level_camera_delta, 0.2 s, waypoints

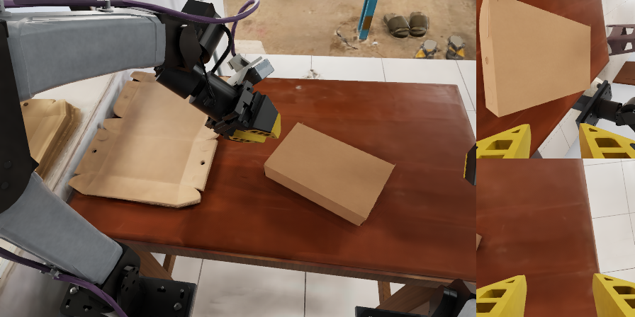R 336 402 248, 18 86 47, 96 -5 -26, 45. L 16 406 340, 73 66 -16, 57 -73 -38, 31. Camera 542, -6 81 58, 100 8 0

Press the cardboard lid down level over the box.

R500500500500500500501 L493486504500501497501
